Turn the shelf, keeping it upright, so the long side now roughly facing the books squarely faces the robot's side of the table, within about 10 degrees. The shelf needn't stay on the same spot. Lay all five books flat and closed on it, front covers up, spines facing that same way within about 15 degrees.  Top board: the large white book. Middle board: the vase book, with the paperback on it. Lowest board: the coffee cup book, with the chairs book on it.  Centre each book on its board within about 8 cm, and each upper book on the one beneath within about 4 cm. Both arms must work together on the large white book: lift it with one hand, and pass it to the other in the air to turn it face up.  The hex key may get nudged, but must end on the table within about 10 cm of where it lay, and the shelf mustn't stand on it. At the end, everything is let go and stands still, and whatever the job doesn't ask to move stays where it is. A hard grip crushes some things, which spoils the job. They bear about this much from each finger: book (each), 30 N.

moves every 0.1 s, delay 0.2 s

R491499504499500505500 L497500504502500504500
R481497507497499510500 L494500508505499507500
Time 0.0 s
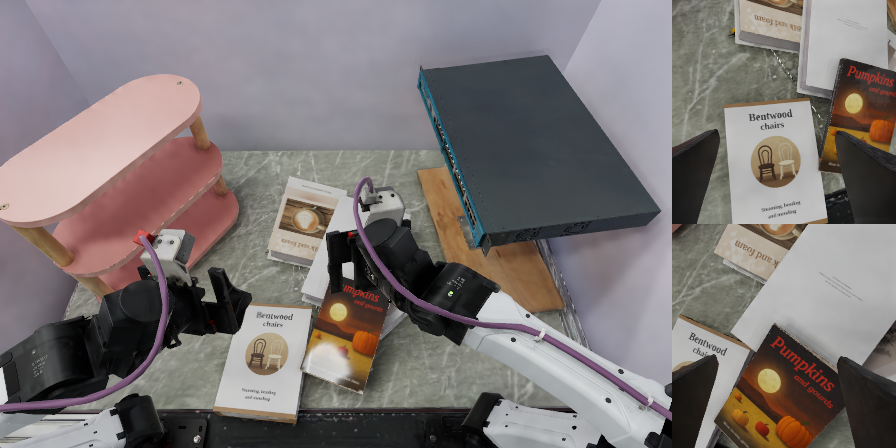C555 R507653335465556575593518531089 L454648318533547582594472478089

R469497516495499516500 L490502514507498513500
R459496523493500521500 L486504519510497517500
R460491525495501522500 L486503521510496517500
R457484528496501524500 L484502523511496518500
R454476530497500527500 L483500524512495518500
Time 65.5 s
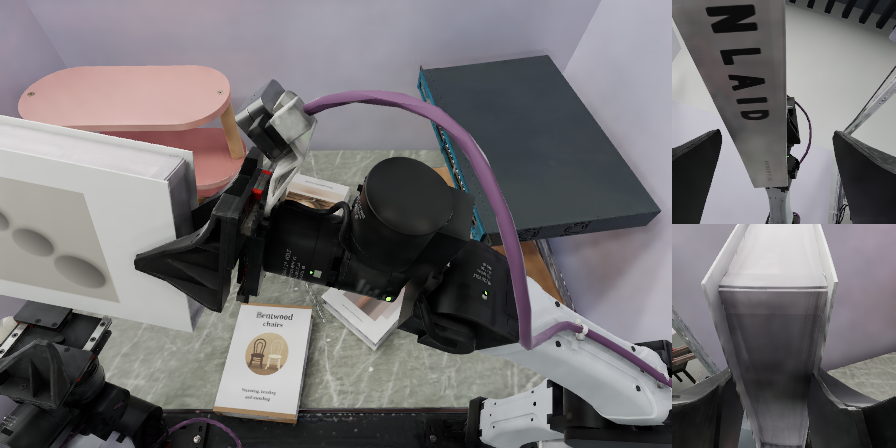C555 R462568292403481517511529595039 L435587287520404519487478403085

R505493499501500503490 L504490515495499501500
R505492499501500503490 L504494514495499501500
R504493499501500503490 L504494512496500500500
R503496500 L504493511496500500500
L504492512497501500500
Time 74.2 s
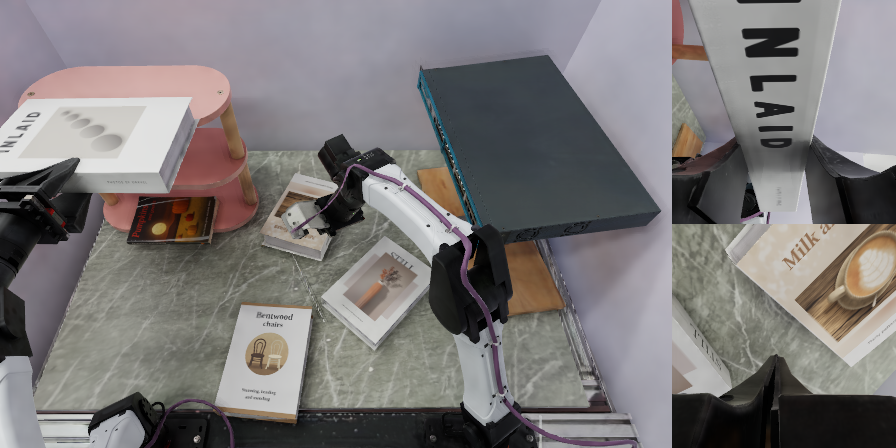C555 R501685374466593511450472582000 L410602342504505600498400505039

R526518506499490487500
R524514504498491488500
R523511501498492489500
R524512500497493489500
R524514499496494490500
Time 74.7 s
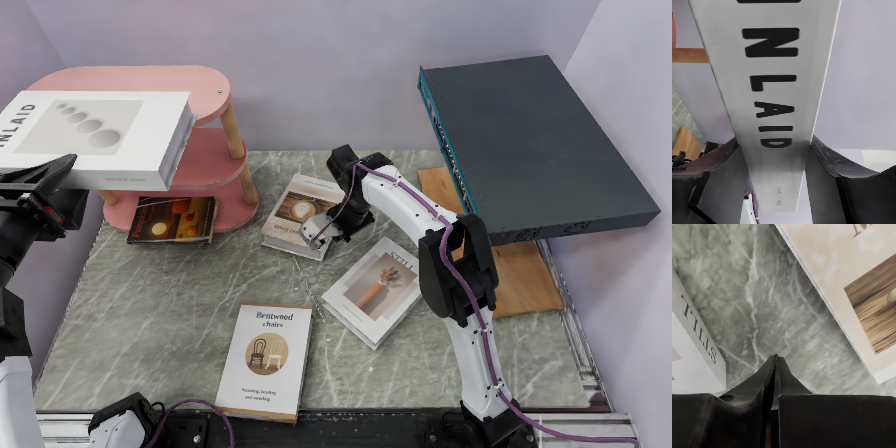C555 R509695377478597506438481576000 L410601342504503600500400503039

R522512499496495491500
R520508499497496492500
R516503498498497493500
R514502497498497494500
R514502497497498494500 L500502500
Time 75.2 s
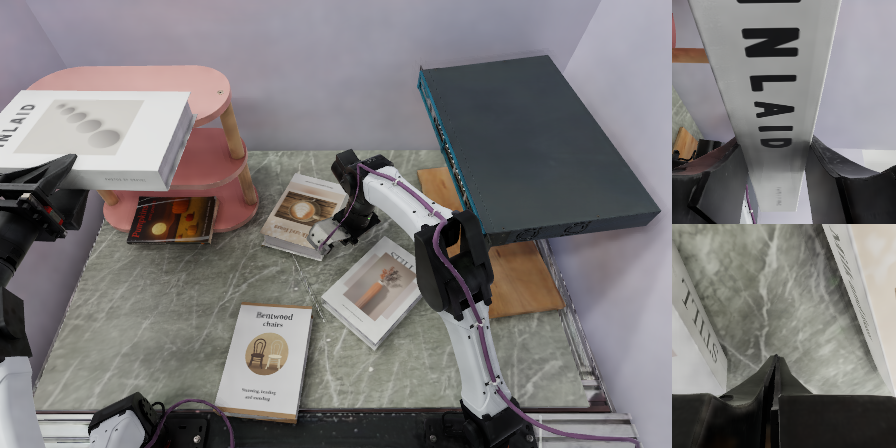C555 R513701378483599503434487574000 L410601342504503600500400503039

R515505497496499494500 L500502501
R516507497496499494500 L500502501
R516505496496500494500 L500502501
R514501495497499495500 L500502501
R512498495498499496500 L500502501
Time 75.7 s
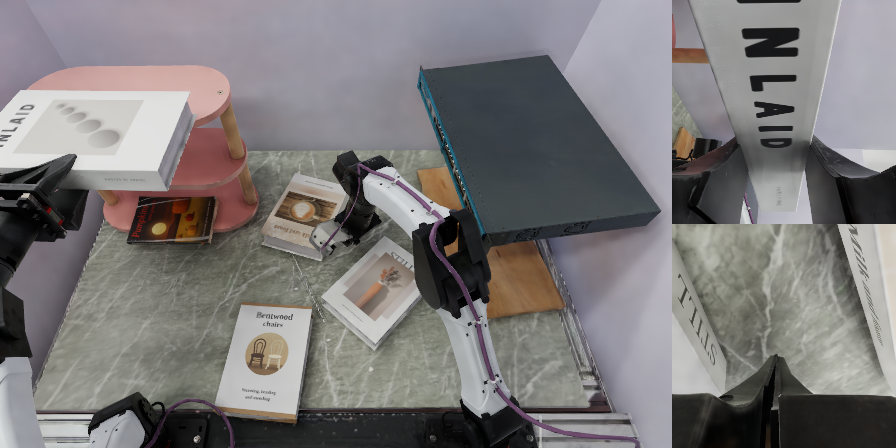C555 R514703379485599501433489573000 L410601342504503600500400503039

R511497495498499496500
R511497495498499496500
R511497495498500496500
R510497495498500496500
R507497496499500497500
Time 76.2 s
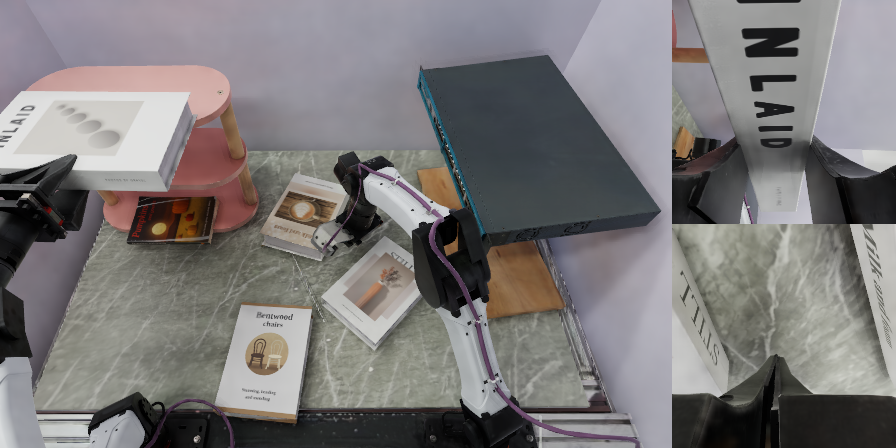C555 R515704379487599500432491573000 L410601342504503600499400503039

R504497497
R501497499
R500497500
R499497500
R499497500
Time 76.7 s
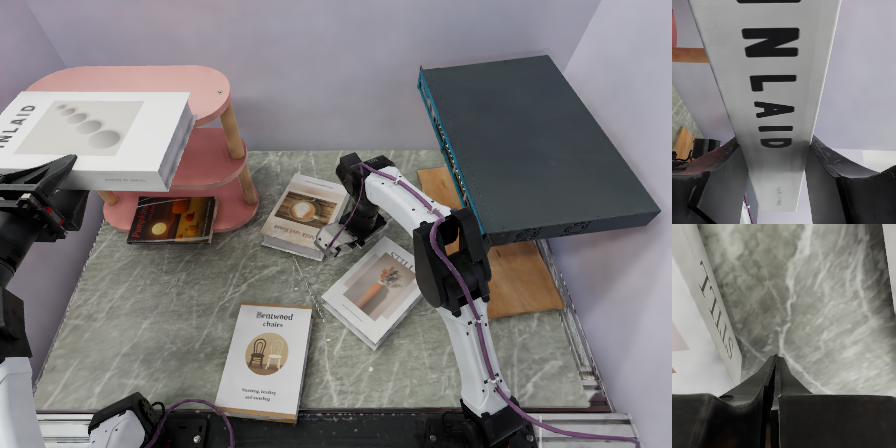C555 R518704378490599498432494573000 L410601342504503600499400503039

R499497500
R499497500
R499497500
R499497500
R499498500
R499498500
R499498500
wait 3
R499502499
R499502499
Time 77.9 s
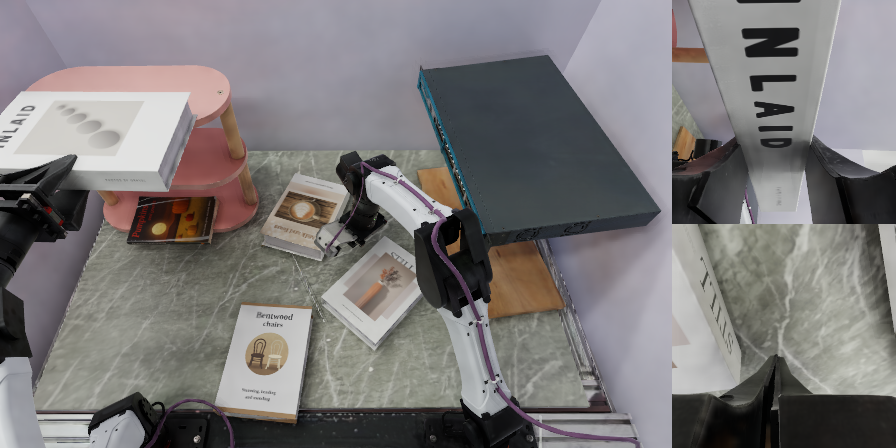C555 R518703378490599499432493573000 L410601342504503600499400503039

R500503500 L497498506502499500490
R501504501502500501500 L494495512503498501490
R507507497 L490496525504498501490
R511509492502502501500 L487496537505499501490
R509504496 L488497533504499501490
R514500497503506499500 L488499536504499501490
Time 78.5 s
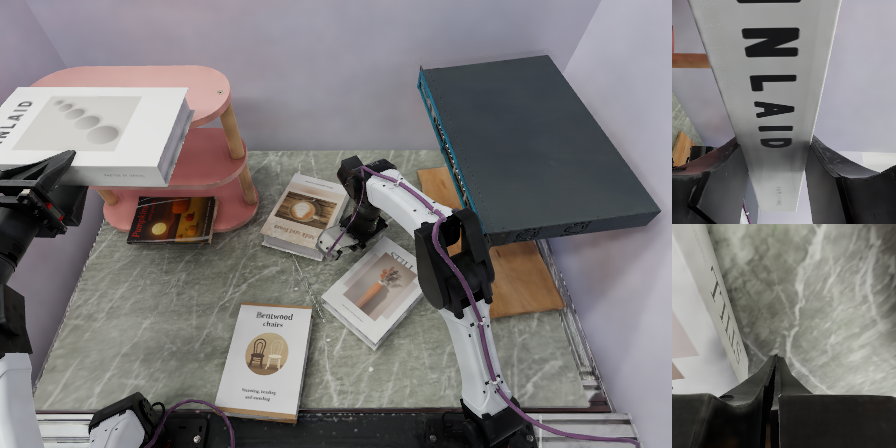C555 R519706375490599498432495573000 L408601347503502600500400502039

R517499496502510497500 L490497535504499502490
R518501494501510496500 L495491528506500503490
R522501491500515494500 L493493533506500502490
R525502490500519492500 L491492536506499502490
R524502491499518492500 L494487530507499503490
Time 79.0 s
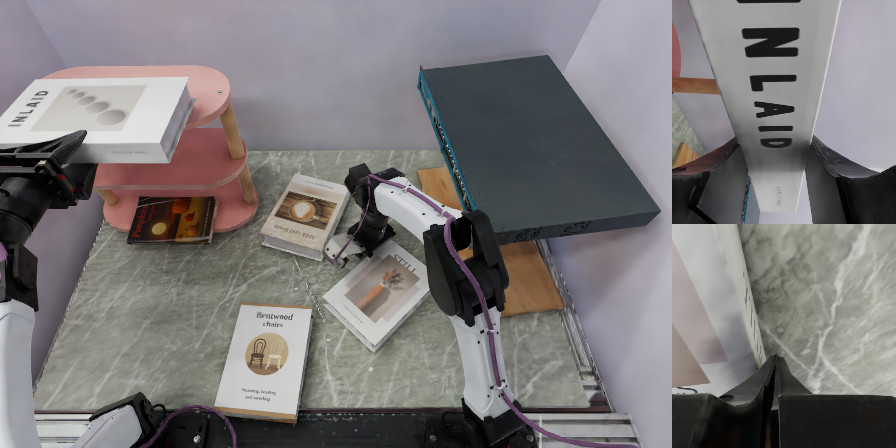C555 R524705372492600500436495577000 L403607362503507600497400507039

R525502489499520491500 L493487533507500503490
R526501487499521491500 L493488534507500503490
R524501486498519492500 L495487528507500503490
R525500484498520491500 L496492526506500502490
R526500482497522491500 L498495522505500502490
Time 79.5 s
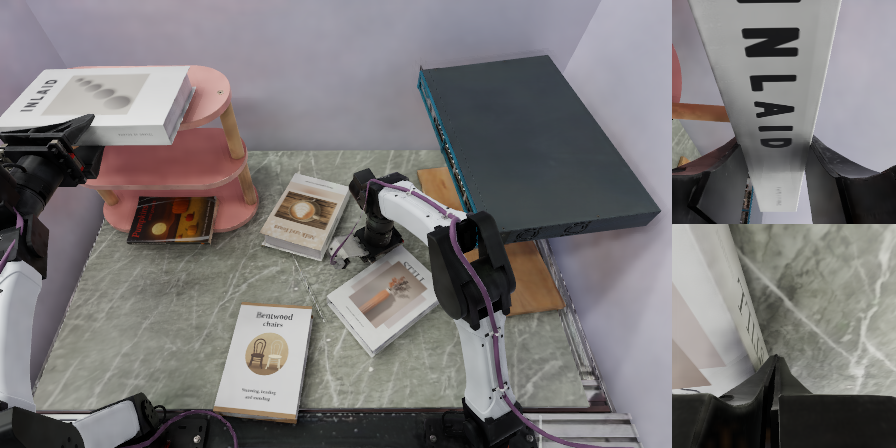C555 R531706367500600500452500588000 L400610376502506600498400506039

R529501476495525489500 L500500518504500501490
R531501473494526488500 L501504515503501501490
R530500471494527488500 L503506509
R529500469493527488500 L503508506501501500490
R527499469493525489500 L503508504
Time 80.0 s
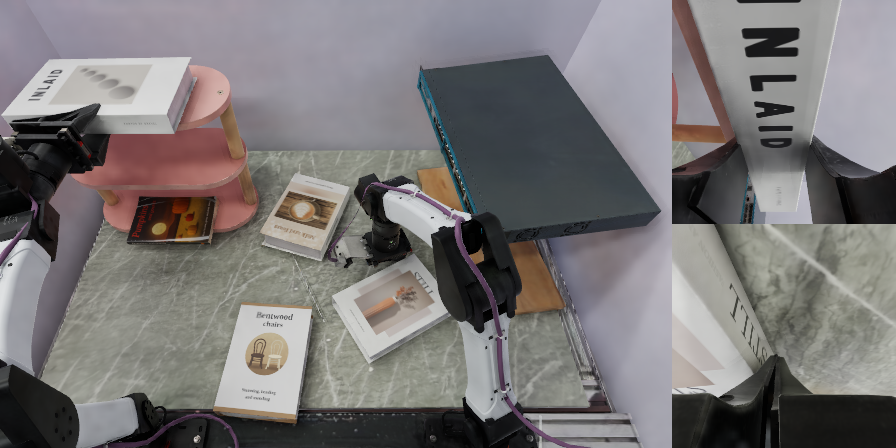C555 R538706361508600496475506597000 L399611382502504600499400504039

R525499471493524490500 L503507503
R521499475493519491500 L503507503
R517499480494514492500 L503507503
R512497487495509494500 L503507503
R509495492495505495500 L503507502
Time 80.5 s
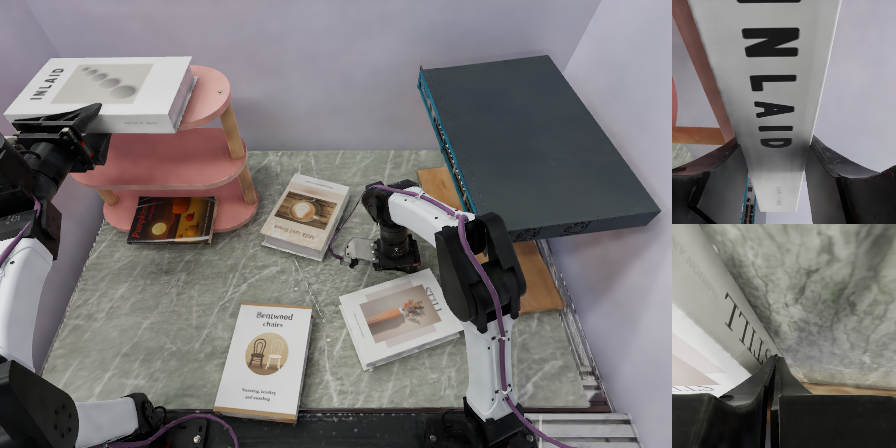C555 R544706354514598488498513599000 L399612382502503600499400503039

R508493497495503496500 L502506502
R506492502496503496500 L502505501
R504491506498502497500 L501504501
R503494507498502497500 L501504500
R503498506497502497500 L501503500
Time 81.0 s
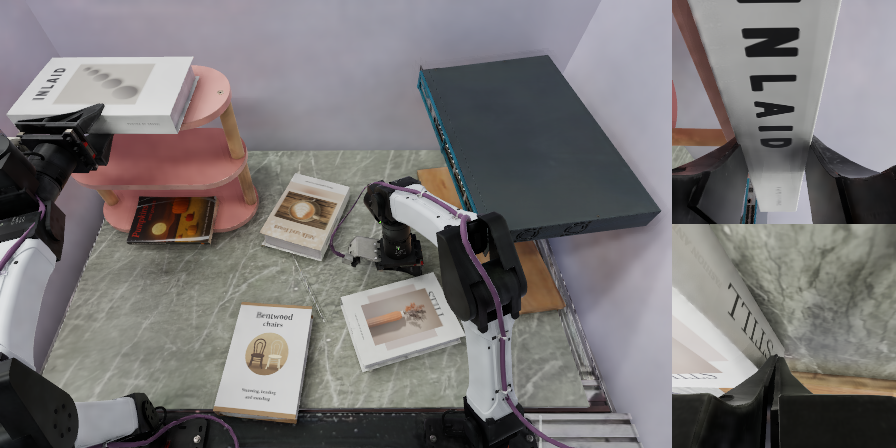C555 R545704353515598486501514599000 L400612383502502600499400502039

R503500507497502497500 L501503500
R503503507498502497500 L501502500
R504506504497502496500 L501503500
R505507501496502496500 L500503500
R505507501496502496500 L500503500
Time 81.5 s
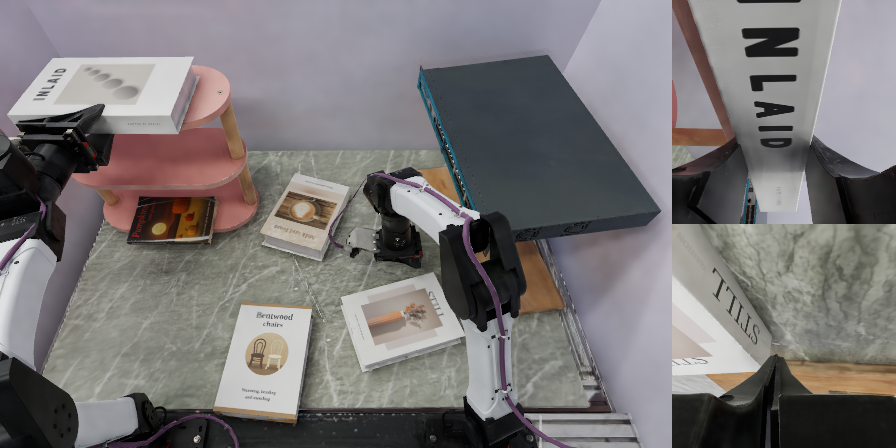C555 R544701356514598488501512599000 L400612383503502600499400502039

R505507501496502496500 L500503500
R505507501497502496500 L500503500
R504507501497502497500 L500502500
R504506500497502497500 L500502500
R503503499498501498500 L500502500
